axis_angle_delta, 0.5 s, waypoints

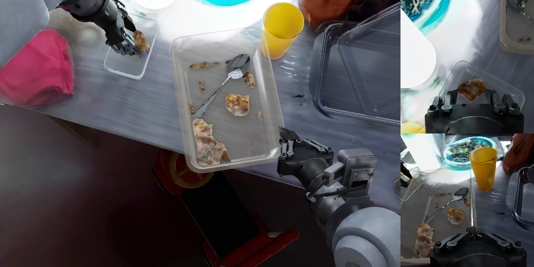R 570 -88 81, 60 40 -70, 42 -90 -16, 2. L 684 232 25, 13 -24 -96, -86 -51 1, 52. Camera 359 -2 811, 22 7 -97, 28 -96 0

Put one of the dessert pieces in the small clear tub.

right position: 0.0 0.0 0.0; rotation: 0.02 -0.14 0.99 0.4; gripper: 0.0
left position: 0.0 -0.1 -0.2; rotation: -0.74 -0.66 -0.09 0.2; gripper: 6.7
